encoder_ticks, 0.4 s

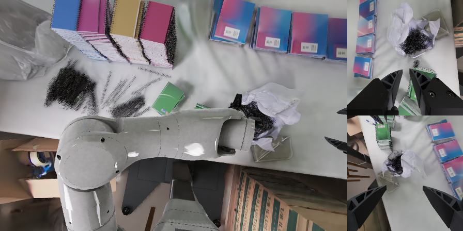R joints 70 -41 -100 -81 67 -2 68, 397 -429 282, 11 33 -94, 94 -34 0, 90. L joints -24 -82 26 -98 -91 48 -4, 404 -125 207, 27 -28 -92, -96 0 -28, 27. Camera 333 83 931, 4 1 -100, 14 -99 -1
2843,1582,907,1128,2810,2026,2827,90,1770,1109,2341,937,1014,2592,2007,27

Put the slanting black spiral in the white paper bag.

2843,1582,907,1128,2810,2026,2827,90,1667,1179,2370,920,910,2618,1979,28
